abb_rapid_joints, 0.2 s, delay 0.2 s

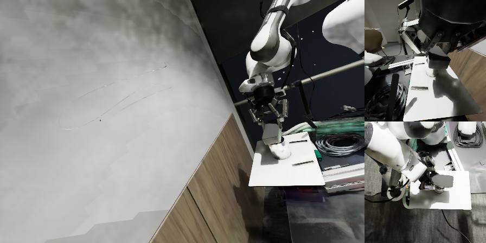R joints 48 -36 -80 -166 -3 145 -106, 320 9 163, 5 58 -81, 100 -9 -1, 51. Camera 238 599 437, 60 -78 -17, -76 -48 -45
MoveAbsJ [48.5,-36.1,-79.6,-166.5,-3.3,145.0,-105.7], vmax, fine, tool0;
g_MoveTo 50.8;

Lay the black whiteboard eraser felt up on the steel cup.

MoveAbsJ [52.8,-38.5,-84.8,-166.1,-2.6,145.2,-108.9], vmax, fine, tool0;
g_MoveTo 11.1;
